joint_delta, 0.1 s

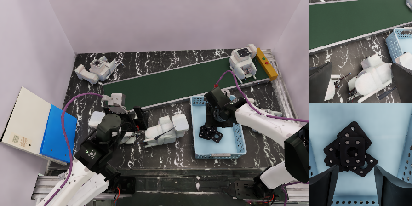R joints 36 87 58 -41 14 33, 262 -142 72, 41 0 -91, 2 -100 1, 56. L joints -34 30 37 -25 -17 -24, 223 195 231, 92 -27 -28, -18 -93 31, 92. Camera -182 65 968, 52 7 -85, 5 -100 -5

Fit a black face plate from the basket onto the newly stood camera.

R492514502515490494499
